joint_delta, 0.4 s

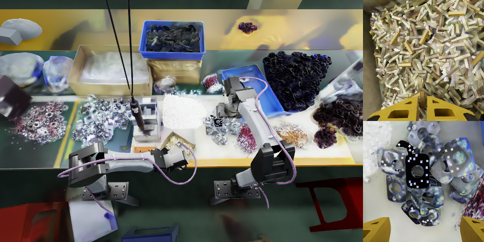R joints 10 87 77 -66 3 9, 313 -261 166, 25 0 -97, 1 -100 0, 53. L joints -76 98 54 -29 -28 -23, 160 2 40, 52 -13 -85, -66 -69 -30, 3. Camera -123 -38 952, 46 -1 -89, -1 -100 1

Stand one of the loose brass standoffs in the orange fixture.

R500500500500500500501 L522450515432500729497
